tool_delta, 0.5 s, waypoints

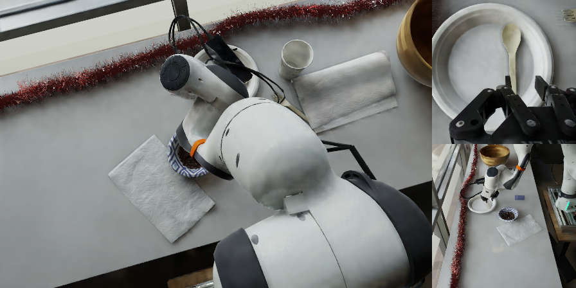R 22 877 309, 30 93 22, 61 -2 -79, 42. Camera 928, -1 98 18, 100 1 0

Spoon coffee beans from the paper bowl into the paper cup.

R484490540503500497501
